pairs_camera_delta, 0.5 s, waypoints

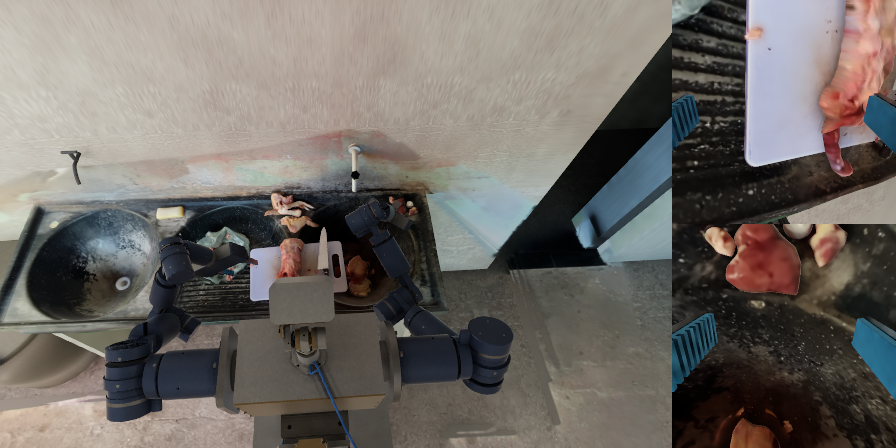R 219 -28 1403, 31 4 95, 82 49 -29, 74. L -310 145 1254, 40 28 87, 88 -39 -28, 92. Camera 1234, 0 -53 -85

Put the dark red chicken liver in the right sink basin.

R: position x=-1 y=-27 z=+28 rotation rx=-3.4 ry=+1.5 rz=+4.0 grip=-1 | L: position x=+7 y=+1 z=+0 rotation rx=-0.1 ry=+0.1 rz=+0.0
